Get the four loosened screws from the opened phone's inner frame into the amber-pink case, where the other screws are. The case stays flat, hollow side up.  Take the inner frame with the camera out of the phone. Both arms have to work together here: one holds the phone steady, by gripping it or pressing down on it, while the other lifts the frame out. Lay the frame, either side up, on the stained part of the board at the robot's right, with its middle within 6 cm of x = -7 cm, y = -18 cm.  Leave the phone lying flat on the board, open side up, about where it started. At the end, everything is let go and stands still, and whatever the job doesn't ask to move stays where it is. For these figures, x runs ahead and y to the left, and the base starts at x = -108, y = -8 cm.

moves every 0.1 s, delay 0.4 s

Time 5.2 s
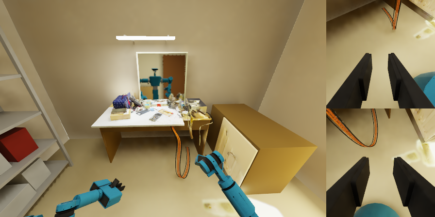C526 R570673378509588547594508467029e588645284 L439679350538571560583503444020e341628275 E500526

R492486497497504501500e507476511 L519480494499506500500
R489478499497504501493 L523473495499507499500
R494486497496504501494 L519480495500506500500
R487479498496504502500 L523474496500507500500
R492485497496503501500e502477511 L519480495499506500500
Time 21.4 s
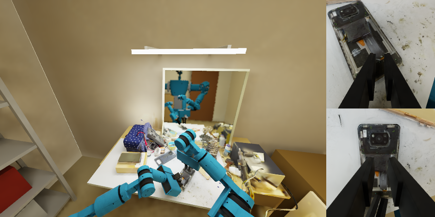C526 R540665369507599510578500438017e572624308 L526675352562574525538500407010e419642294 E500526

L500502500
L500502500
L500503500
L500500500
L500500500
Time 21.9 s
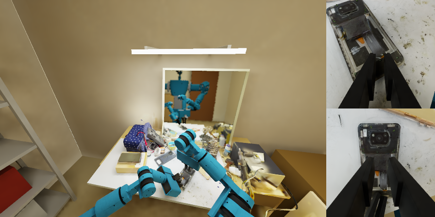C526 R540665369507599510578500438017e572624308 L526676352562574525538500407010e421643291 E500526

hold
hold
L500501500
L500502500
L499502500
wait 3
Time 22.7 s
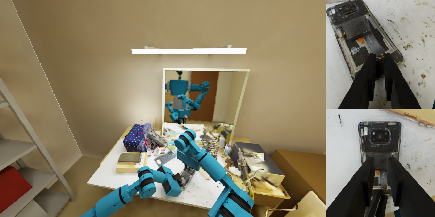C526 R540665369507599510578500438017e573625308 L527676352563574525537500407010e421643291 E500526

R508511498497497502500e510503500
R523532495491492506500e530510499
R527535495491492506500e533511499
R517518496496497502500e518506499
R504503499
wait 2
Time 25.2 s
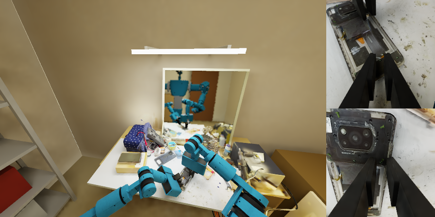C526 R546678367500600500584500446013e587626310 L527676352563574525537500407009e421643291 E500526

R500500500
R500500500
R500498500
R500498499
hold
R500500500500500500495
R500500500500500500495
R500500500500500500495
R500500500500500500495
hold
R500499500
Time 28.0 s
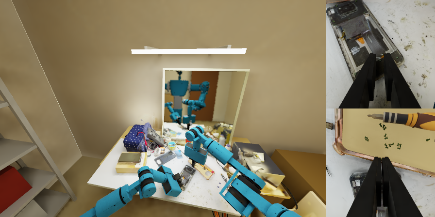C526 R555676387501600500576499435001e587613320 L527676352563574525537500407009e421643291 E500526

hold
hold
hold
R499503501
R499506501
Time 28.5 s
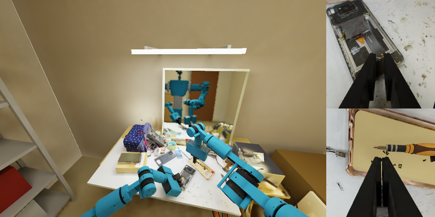C526 R557676390501600500574499433001e586608322 L527676352563574525537500407009e421643291 E500526

R499506501
R499505501
R499503500
R500501500500500500514
R500500500500500500508
R500498500
R500496500
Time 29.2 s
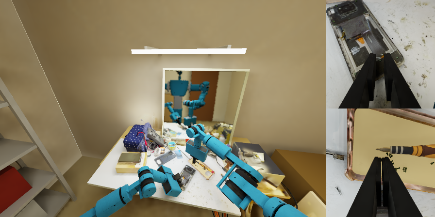C526 R556678391500600500574500433001e585608322 L527676352563574525537500407009e421643291 E500526

R500489500500500500507
R500482500500500500507e509494504
R499488501e507495503
R501497501
hold
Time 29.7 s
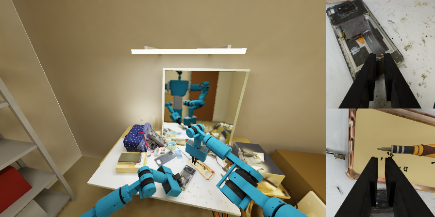C526 R556676391500600499575500434013e585608322 L527676352563574525537500407009e421643291 E500526

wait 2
R494501497500501500500e499503498
R479504488500504500500e493508494
R464506477500507500500e487513490
R455506471500508500500e484515488
R459506471500507500500e485514488
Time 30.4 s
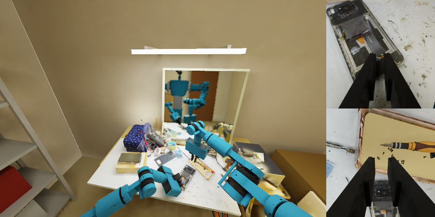C526 R555673391499600500574500433015e586607323 L527676352563574525537500407009e421643291 E500526

R474504481500504500500e491509492
R489502492e496504496
R498500498
hold
hold
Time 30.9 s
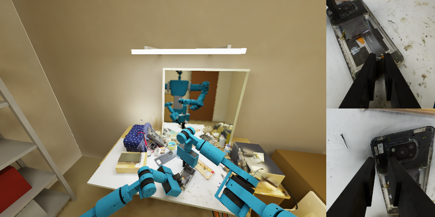C526 R536676378499600500565500424015e580612319 L527676352563574525537500407009e421643291 E500526

hold
R500501500
R499502500
R499502500
R500502499
R500502499500500500495
R501503500500500500495
Re507497503
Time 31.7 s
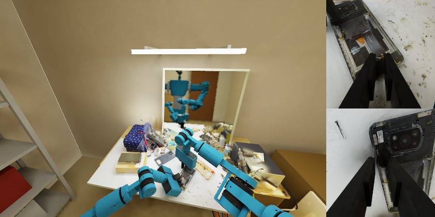C526 R536676378500600500564500423015e579613318 L527676352563574525537500407009e421643291 E500526

R500501500e507497503
R502502501
R500502500
R500500500
R500500500
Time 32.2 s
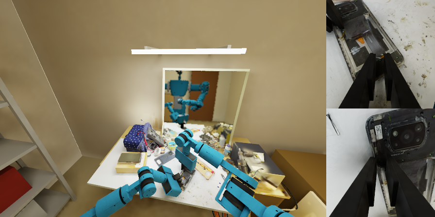C526 R535678377500600499565500424012e580613318 L527676352563574525537500407009e421643291 E500526

hold
hold
R500500500500500500495
R500500500500500500495
R500500500500500500495
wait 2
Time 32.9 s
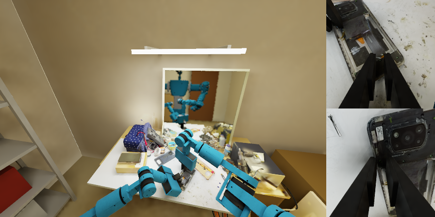C526 R535678377500600500565500424007e580613318 L527676352563574525537500407009e421643291 E500526

R500499500
R500491500
R500485500500500500507
R500491500
R500497500
Re503497502
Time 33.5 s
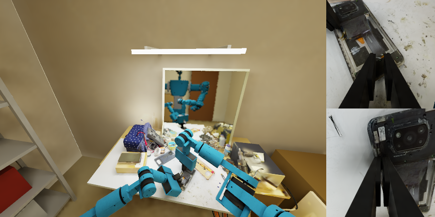C526 R535677377500600500565500424002e580613319 L527676352563574525537500407009e421643291 E500526

hold
hold
hold
hold
hold
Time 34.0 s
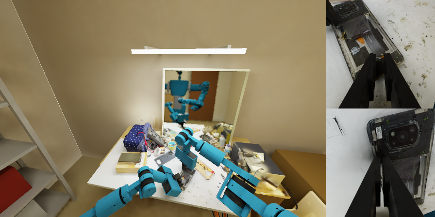C526 R536675377500600499565499424002e582611320 L527676352563574525537500407009e421643291 E500526

R522501514500511500500e510498503
R565502535500532500500e527495508
R573501535500535500500e531494508
R538500516500517500500e517497504
R507499503
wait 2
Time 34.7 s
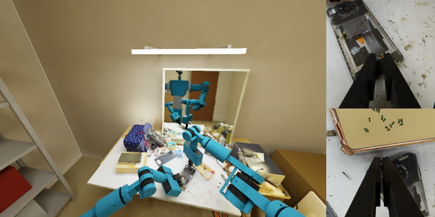C526 R557676387501600499534499406002e587610321 L527676352563574525537500407009e421643291 E500526

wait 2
R499503500
R498506501
R498506501
R499506500
R499504500
R500501500500500500514
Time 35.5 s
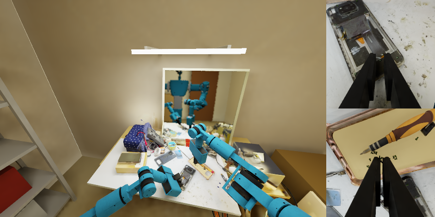C526 R558676389500600500531500405002e590610322 L527676352563574525537500407009e421643291 E500526

R500500500500500500507
R500498500
R500496500
R500489500500500500507
R500482500500500500507
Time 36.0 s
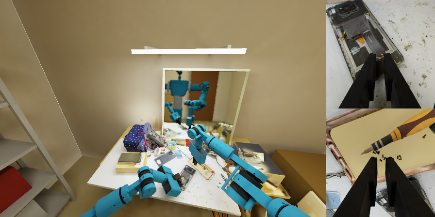C526 R557677389500600500531500405011e589609322 L527676352563574525537500407009e421643291 E500526

R500489501
R500497501
hold
hold
R499501497500502500500e501503498
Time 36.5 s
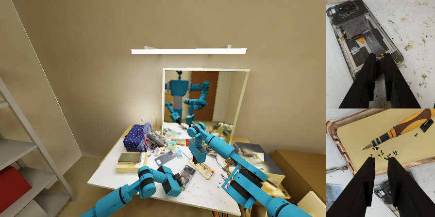C526 R557673389500600500532500405015e590609322 L527676352563574525537500407009e421643291 E500526

R497503489500508500500e503511494
R495506481500514500500e505518489
R494507476500517500500e506522486
R495507474500518500500e506523485
R497506478500516500500e505519486
R499504486500511500500e503513491
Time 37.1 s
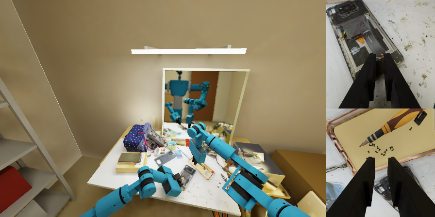C526 R556673386500600500523500403015e591611321 L527676352563574525537500407009e421643291 E500526

R500501495500504500500e501505496
hold
hold
hold
hold
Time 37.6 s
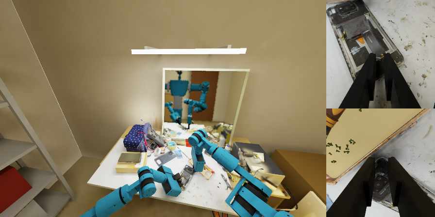C526 R554676376500600500496500400015e593620315 L527676352563574525537500407009e421643291 E500526

R499501500
R499502500
R500502500
hold
R499501500500500500495
R499502500500500500495
hold
R500501499
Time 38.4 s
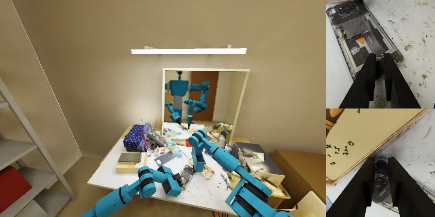C526 R554676376501600500495500400015e593621315 L527676352563574525537500407009e421643291 E500526

R501502500
hold
hold
hold
R500499500
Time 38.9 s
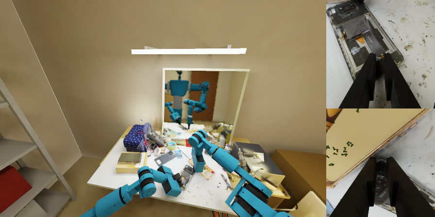C526 R554677376501600500495500400012e593621315 L527676352563574525537500407009e421643291 E500526

R500498500
hold
R500500500500500500495
R500500499500500500495
R500500500500500500495
hold
R500499500
R500498499
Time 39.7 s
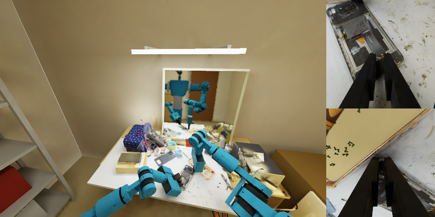C526 R554677376500600500495500400005e593621315 L527676352563574525537500407009e421643291 E500526

R500492500
R500485500
R499491500
R500497501
hold
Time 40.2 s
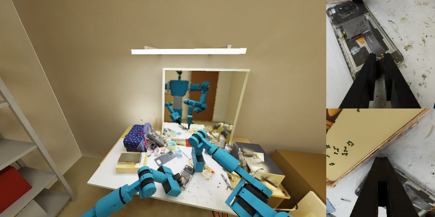C526 R554677375501600500495500400000e593621315 L527676352563574525537500407009e421643291 E500526

hold
R500501500500507500507
R499502499500513500507
R499502499500511500505
R500502499500511500505
R500502499500512500505
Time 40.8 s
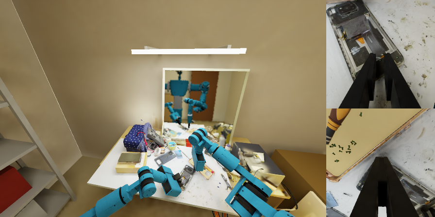C526 R554674375501600500493500400001e593620315 L527676352563574525537500407009e421643291 E500526

R499502499500511500500
R499501499500512500500
R500502499500513501500
R500502499500511501500e503501500
R500502499500511500508e503500500
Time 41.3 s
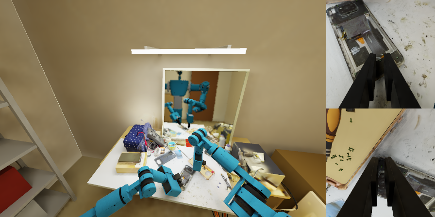C526 R554675375501600501468501405007e591621314 L527676352563574525537500407009e421643291 E500526

R501501499500513499508
R500501499500512500500
R499501500500505500500
hold
hold
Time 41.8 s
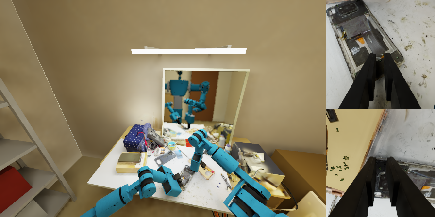C526 R554676375500600500448500414014e591622314 L527676352563574525537500407009e421643291 E500526

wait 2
R500500500500500500495
R500501500500500500495
R500502501
R500502500
R500502500
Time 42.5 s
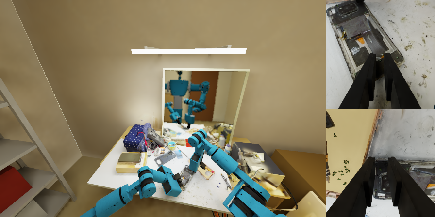C526 R554676375500600500442501419013e590623313 L527676352563574525537500407009e421643291 E500526

hold
R500502500
R500502500e507498502
R500502500e507498502
R502501501
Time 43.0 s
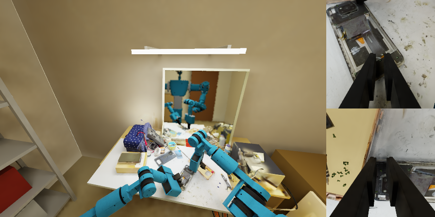C526 R554677375500600500442500419012e591623313 L527676352563574525537500407009e421643291 E500526

hold
hold
hold
hold
R500500500500500500495
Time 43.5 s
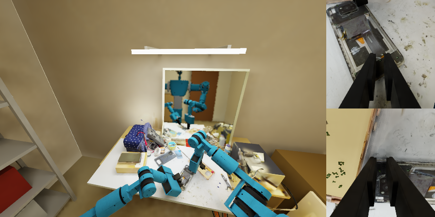C526 R553678374500600500442500418011e592622314 L527676352563574525537500407009e421643291 E500526

R500500500500500500495
R500500500500500500495
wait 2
R500499500
R500491500
R500485500500500500507
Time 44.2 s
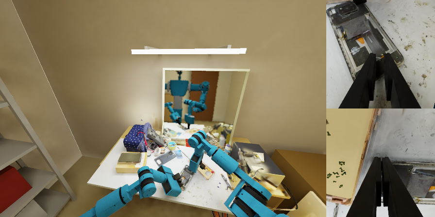C526 R553678374500600500442500418002e592622314 L527676352563574525537500407009e421643291 E500526

R499490501
R500497501
hold
hold
R500500500500498500500e500499500
R500500503500494500500e500497502
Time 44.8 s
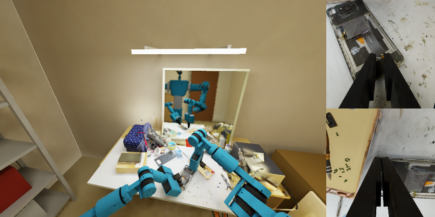C526 R554675374501600500442501418002e592621315 L527676352563574525537500407009e421643291 E500526

R501500506500489500500e500494504
R502501508500484500500e501493505
R504501511499481500500e501491507
R505501512499479500500e501489508
R505501513500478500500e502490507
R506500513500478500500e502489507
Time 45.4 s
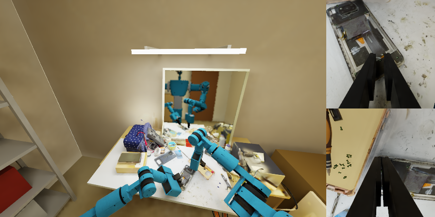C526 R554675376500600500453500412002e592620316 L527676352563574525537500407009e421643291 E500526

R506499512500480500500e502490507
R506500512501482500500e502491506
R506500510501484500500e502492505
R505499508500488500500e501493504
R503499505500494500500e500495503
